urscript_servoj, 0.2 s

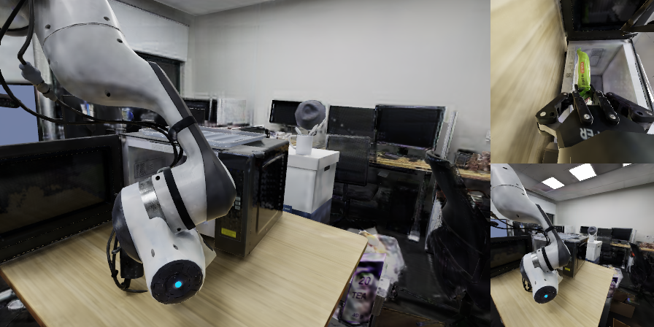R joints -8 39 -28 -126 99 82 -68, 544 -81 83, 59 79 -15, 9 12 99, 29. Camera 144 -597 373, 78 57 -24, 60 -80 6
servoj([-0.1371, 0.6848, -0.4961, -2.1917, 1.7298, 1.4272, -1.1920])
rq_move(172)

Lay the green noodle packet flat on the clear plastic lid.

servoj([-0.1361, 0.6794, -0.4980, -2.1916, 1.7266, 1.4274, -1.1865])
rq_move(254)
